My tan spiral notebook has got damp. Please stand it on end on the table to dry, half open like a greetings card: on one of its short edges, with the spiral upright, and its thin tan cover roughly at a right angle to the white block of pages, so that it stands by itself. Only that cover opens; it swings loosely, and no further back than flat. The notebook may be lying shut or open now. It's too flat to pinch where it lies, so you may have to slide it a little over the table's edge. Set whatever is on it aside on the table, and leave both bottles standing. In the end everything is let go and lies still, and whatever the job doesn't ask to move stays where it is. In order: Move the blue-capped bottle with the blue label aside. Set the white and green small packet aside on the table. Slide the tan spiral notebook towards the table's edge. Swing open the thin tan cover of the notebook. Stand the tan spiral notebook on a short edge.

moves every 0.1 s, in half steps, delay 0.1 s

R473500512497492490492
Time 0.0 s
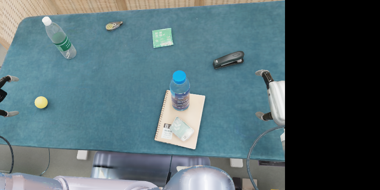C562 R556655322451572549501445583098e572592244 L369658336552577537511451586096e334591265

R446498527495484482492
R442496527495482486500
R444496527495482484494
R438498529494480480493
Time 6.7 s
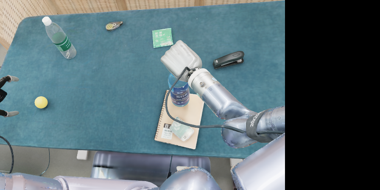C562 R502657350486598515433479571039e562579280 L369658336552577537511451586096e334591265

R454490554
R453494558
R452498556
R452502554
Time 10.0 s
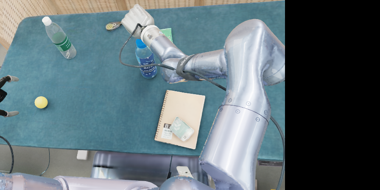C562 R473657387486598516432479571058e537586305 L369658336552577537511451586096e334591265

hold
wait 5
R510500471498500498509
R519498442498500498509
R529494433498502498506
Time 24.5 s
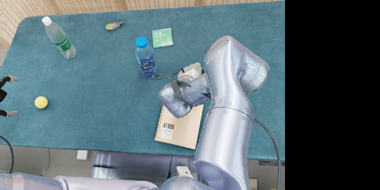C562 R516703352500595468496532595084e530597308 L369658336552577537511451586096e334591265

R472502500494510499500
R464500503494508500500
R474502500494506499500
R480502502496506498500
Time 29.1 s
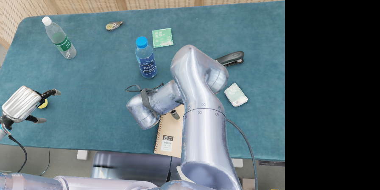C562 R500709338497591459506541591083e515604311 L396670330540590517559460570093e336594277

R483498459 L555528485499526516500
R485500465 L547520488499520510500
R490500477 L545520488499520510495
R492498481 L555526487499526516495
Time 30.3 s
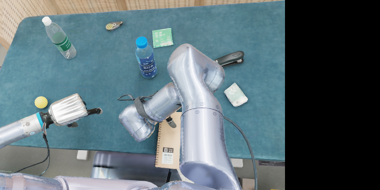C562 R497704330497591459506541591083e513603311 L424684323518598503592482534088e345596295

L555526487499526516495
L547516488499520510500
L545518490499520512500
L555526487499526516500
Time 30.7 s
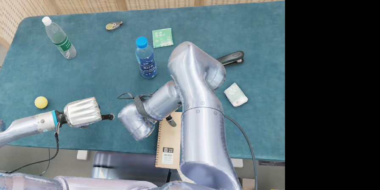C562 R497703330497591459506541591083e514602311 L433688321509600501598491520083e351596302

L547516490501520510500
L539518491501518510500
L542522493499520512500
L547516490501520510500
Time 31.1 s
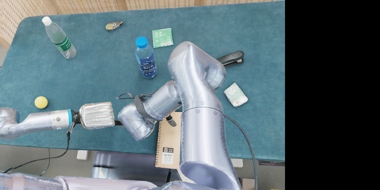C562 R497703330497591460506541591083e514602311 L442692319500600500600500505083e358597309

L526510496500510506500
L520510494499508506500
L520510496500510506500
L524508496500512506500
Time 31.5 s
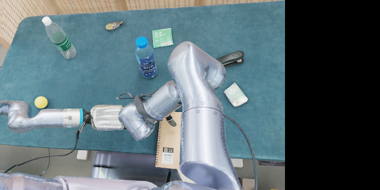C562 R497703330497591460506540591083e514602311 L448694318495600500600505497083e364597313

L520508496500508506500
L518506499500506504500
L514506495498506502500
L514506497500508504500
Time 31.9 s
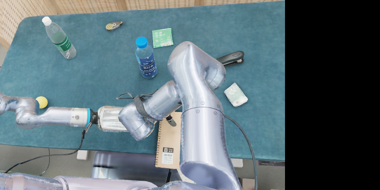C562 R497703330497591460506540591083e514602311 L452696318492600501599508491083e369597316

L514506497500508504500
L512506497
L506502500
hold
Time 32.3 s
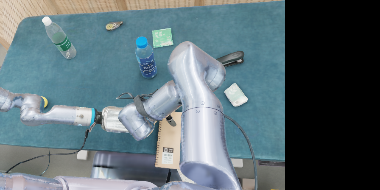C562 R497703330497591460506540591083e514602311 L454697317490599501599510487083e372597317

hold
hold
R507496491500514500500 L522520498
R514494481498530502500 L544540494
R514496481496524502500 L537534489
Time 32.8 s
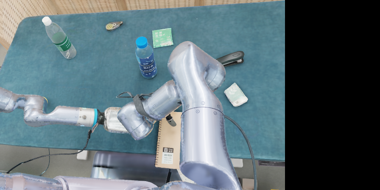C562 R498702329494592460512540591083e514602311 L456700317490599502599510487083e374600317

R516496479496524502500 L537534489
R518494476496532502500 L546544494500498500500
R516496481496526500500 L535532491
R516496481496526500500 L515512493
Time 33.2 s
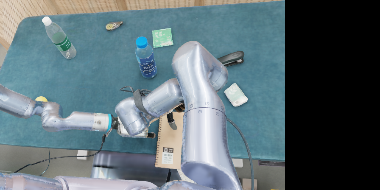C562 R500701326485591460528542586083e515602311 L464707315490599502599510487083e379609318

R520496474496534502500
R524494470494540502500
R523494468494542502500
R522494470496542502500
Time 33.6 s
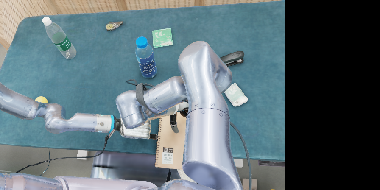C562 R504699321474589463547545576083e518603310 L465708315490599501599510488083e381611317

R521496468494540502500
R522498470494540502500
R522500470494540502500
R520504470494540502500
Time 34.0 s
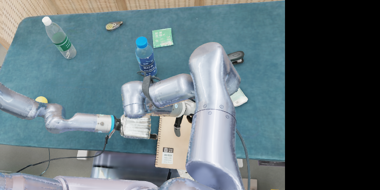C562 R508699316463588470565548559083e522604309 L466708315490599501599510488083e381611317

R517506468494540502500
R514510471494538504500
R512514475496532502500
R510512479496526502500
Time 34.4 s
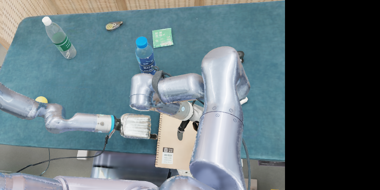C562 R511700311454586479577551539083e527607308 L466708315490599501599510488083e381611317

R506510481496520502500
R505510486496518502500
R505512486498516502500
R503512484498516502500
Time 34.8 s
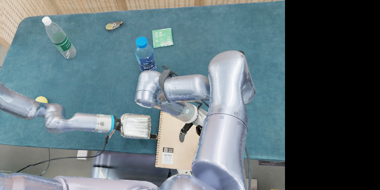C562 R512702308450586485581552527083e529609306 L466708315490599501599510488083e381611317

R503512484496516502500
R501508490496510502500
R500504494
R498502496
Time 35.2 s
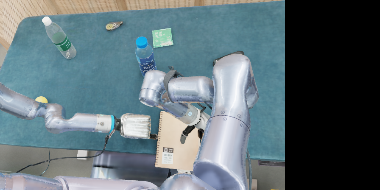C562 R513703306449585488583553520082e531610305 L466708315490599501599510488083e381611317

R500502496
R500502494
R500502496
hold
hold
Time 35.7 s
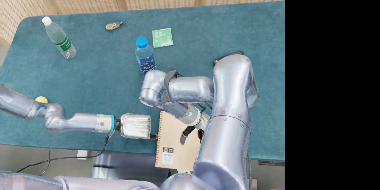C562 R513703306448585488582553519082e531610305 L466708315490599501599510488083e381611317

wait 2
R500506500 L498504500
R498510500 L498510500
R500512500 L498510500
R500512500 L498506498
R500514500
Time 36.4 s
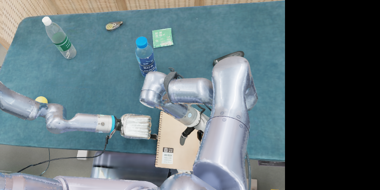C562 R512705306448584488582554519082e531611305 L466709315490599501599510488082e381612317

R500510500
R500506502
R502504502
R502506502
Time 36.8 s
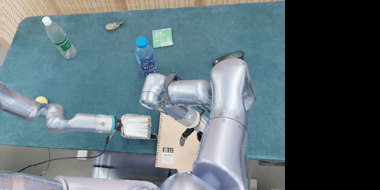C562 R512707305448584488582554519082e530613304 L466709315490600501599510488082e381612317

R502506502
R500506502
R500500500
hold
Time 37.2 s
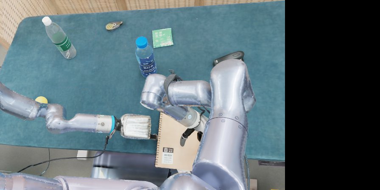C562 R513708305448585488583553519082e530613304 L465710315490599501599510488082e381612317

hold
hold
hold
R500500502 L502506500
R498498504 L502512500
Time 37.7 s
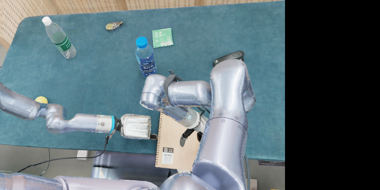C562 R512708305448585488582553519082e530613304 L466710315490600501599510488082e381612317

R496498504 L500512500
R494498504 L502506500
R494498502 L506502500
R492498501 L506502500
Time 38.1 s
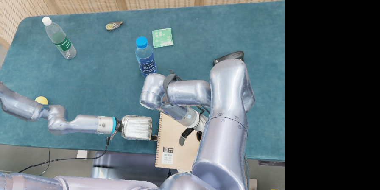C562 R512708306448585488582553519082e530613304 L466712315490599501599510488082e382614317

R492498501 L508500501
R492498501 L508498501
R492498501 L510498503
R494498500 L506500501
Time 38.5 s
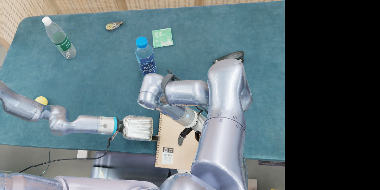C562 R511707306448585488582553519082e529613305 L467712315490599501599510488082e383614317

L504498502
hold
hold
hold
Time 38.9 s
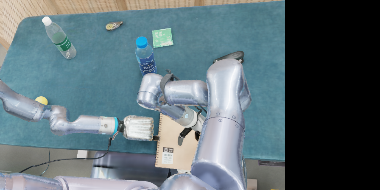C562 R511707306449585488583553519082e528613305 L467712315490599501599510488082e383614317

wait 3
R502502500
R506502500
R504500500
R504498500
R500498500
R496498500
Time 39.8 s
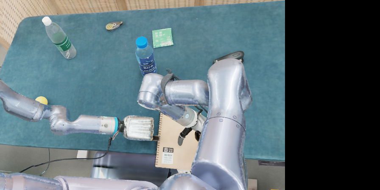C562 R511707306448585488582553519082e529613305 L467712315490599501599510488082e383614317

hold
hold
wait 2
R498492500500500504500
R500484500501500508500
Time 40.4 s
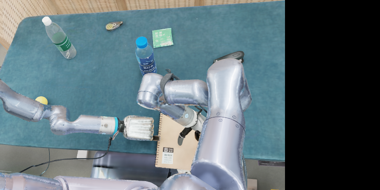C562 R511706306448585488583553519082e529613305 L467712315490599501599510488082e383614317

R500480500501502512500
R500482500501502512500
R500482500503500512500
R500482500503500512500
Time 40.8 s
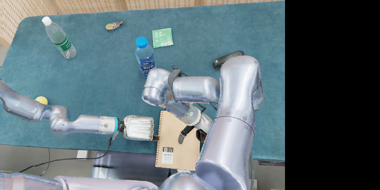C562 R511703306443581489579558519082e535610304 L467712315490599501599510488082e383614317

R500482500501500512500
R500482500501500512500
R500482500501502512500
R500482500501502514500
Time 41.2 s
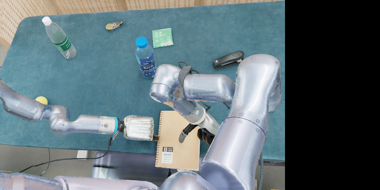C562 R511699306437577489574564520082e541606301 L467712315490599501599510488082e383614317

R500482500501502512500
R500482500501500512500
R498482500501500512500
R498482500503502512500
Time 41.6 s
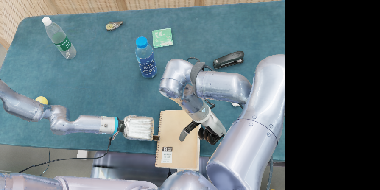C562 R511695306431571490569570521081e546603298 L467712315490599501599510488082e383614317

R498482500503502512500
R498482500501500512500
R498484500501500512500
R498484500501502512500
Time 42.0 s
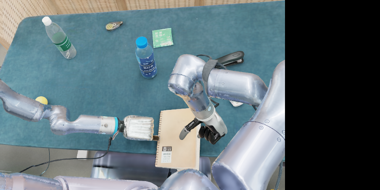C562 R510691306425566491563575521081e551601294 L467712315490599501599510488082e383614317

R498484500501502512500
R498484500501500510500
R498484498501500510500
R500484498501502510500
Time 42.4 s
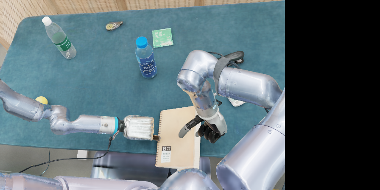C562 R509687307420559491556580522081e555599291 L468711315490600501599510488082e383614317

R506486498501502510500 L494506497
R504486498501500510500 L494506497
R504486498501502508500 L496504496
R502486498501502508500 L496504498
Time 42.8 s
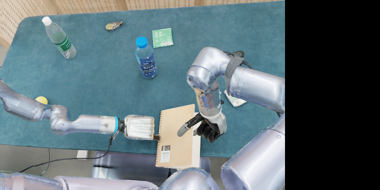C562 R507684307415552492549584523081e559597287 L468711315490600501599510488082e383614317

R502486498501502510500
R502486498501502510500
R504488498501502508500
R502488498501500508500
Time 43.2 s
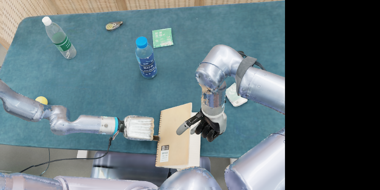C562 R506681307411545493543587524081e562596283 L468712315490600501599510488082e383614317

R502488498501500508500
R500488498501502510500
R500490498501502510500
R500490498501502508500
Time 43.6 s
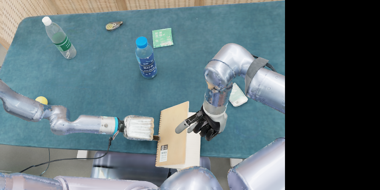C562 R505678307408538493536590525081e564596280 L468712315490599501599510488082e383614317

R504494498
R508500497
R508502495
R508504495
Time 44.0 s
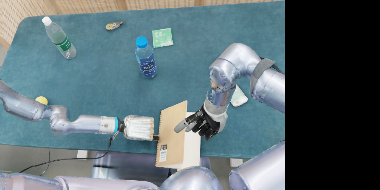C562 R504677307407535494533591526081e565595278 L468712315490599501599510488082e383614317

R508504495
R508504497
R506502498
R506502498
R504502500
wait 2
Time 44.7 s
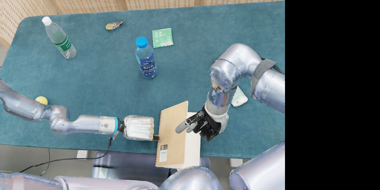C562 R505677307407536494533591525081e565595278 L468712315490599501599510488082e383614317

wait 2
R496496500498502502500 L472488504
R492494501 L447476508
R488492501498504502500 L433474514
R480490506498506502500 L435470511
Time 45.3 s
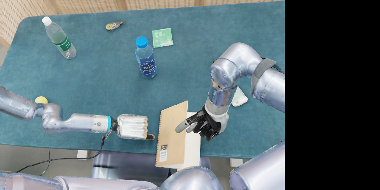C562 R505676307407536495533591524081e565595278 L461709315490600500599510488082e378610317

R474486506496508504500 L435468509
R472484506497510506500 L437468511
R468482507495514506500 L437468509
R460480507493514507500 L435466509
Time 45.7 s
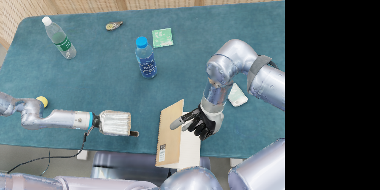C562 R500674308406533501533592519081e564595280 L448703317490600500599510488082e371600316

R458480507495514506500 L437466511
R455482510495516508500 L437466511
R449482508493518509500 L437464509
R447482510491520509500 L436466507
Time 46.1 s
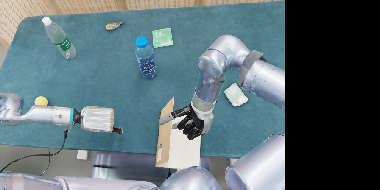C562 R492671310405529511530595511081e561596283 L435696319490600500599510488082e366590314

R445486511491520509500 L438466507
R443492511491522509500 L436464507
R443494509493520511500 L437466511
R445492509493518511500 L437466511
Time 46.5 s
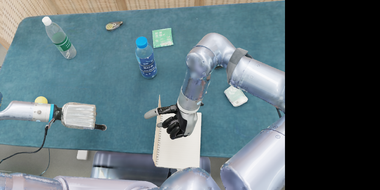C562 R482669313407525525526597500081e558598288 L422689320490600500599510488082e362582311

R447490508493518509500 L437466509
R449488508493516509500 L437466509
R474492496497514508500 L437466509
R499498484499512508500 L435466509
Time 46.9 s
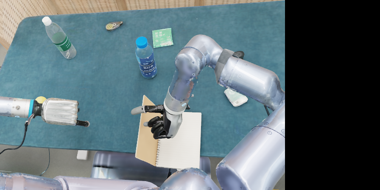C562 R472667314409522536520598492081e556601290 L409683321490600500599510488082e360575308

R512502479500512506500 L437468509
R524520476502516506492 L439468509
R535536467503518508492 L440466507
R545546460501520508500 L440466507
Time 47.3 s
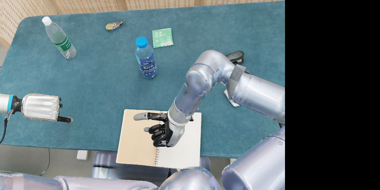C562 R475669309412517545515599491077e561604282 L397676323490600501599510488082e357572304

R528530474500514506500 L460478505
R526530474500514504495 L460480505
R529536467500516506495 L450472506
R538546455499520506500 L438468507
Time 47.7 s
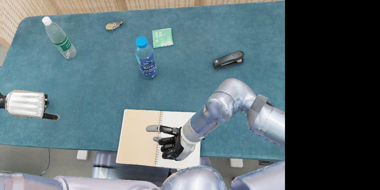C562 R482677303417513554510599491071e567609266 L387671324490600501599510488082e355570302

R526528472500516506500 L460478505
R521526468500516506495 L486492501
R525534462502520506494
R532544447500524504500
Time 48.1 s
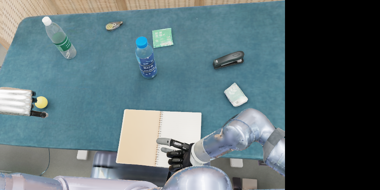C562 R488684296423510563505599491066e568612249 L381668325490599501599510488082e354570300

R521526468500518504500
R515526467500520504495
R517534458502526504494
R518540448500526504500
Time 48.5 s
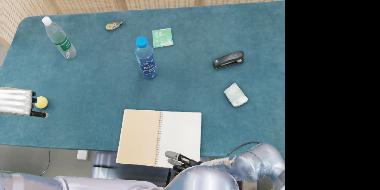C562 R493691287432508573502600491060e565613230 L381668324490600501599510488082e354570300

R512544455504532502496
R510552457504538502500
R503534470502526502500
R503536488504526500500
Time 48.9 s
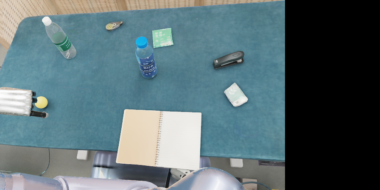C562 R495700278449506586499600493054e554614210 L381668325490600501599510488082e354570300

R502542496508528499500
R499542490504526500500
R500532500504520500500
R499528506504516500500
